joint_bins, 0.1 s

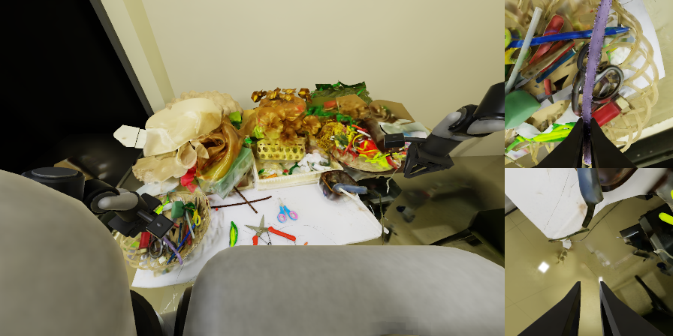R joints -107 66 -116 -87 36 24 -57, 390 -408 214, -1 1 -100, 89 -46 -1, 16. L joints -80 99 -103 -118 -21 -12 -52, 258 352 124, -4 0 -100, -90 44 3, 6. Torso joints 539. Base. Camera 63 61 574, 69 0 -72, 0 -100 0

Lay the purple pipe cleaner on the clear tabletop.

128 128 128 128 128 128 128 48 127 118 128 120 122 127 124 0 128 128 128 128
